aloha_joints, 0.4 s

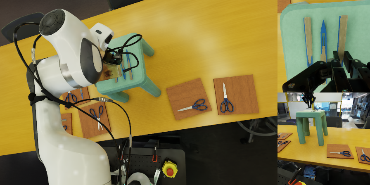R joints -35 19 48 -88 -16 101 4, 634 54 366, -1 -2 -100, -18 98 -2, 11. Camera 452 -196 965, 11 22 -97, 3 -98 -22
[-0.604, 0.330, 0.832, -1.536, -0.272, 1.760, 0.063, 0.13]

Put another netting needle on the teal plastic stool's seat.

[-0.607, 0.365, 0.834, -1.558, -0.286, 1.820, 0.040, 0.00]
